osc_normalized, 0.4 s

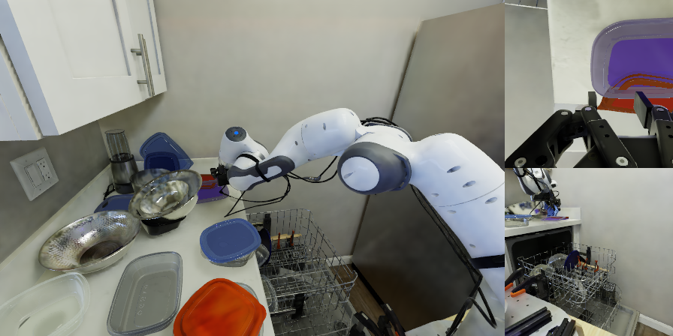R 781 419 97, 62 5 -78, -6 100 1, 44. Camera -89 531 551, 87 -25 -42, -27 -96 1

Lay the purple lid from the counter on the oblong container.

[0.000, -0.001, -0.002, -0.006, -0.005, 0.007, -0.01]
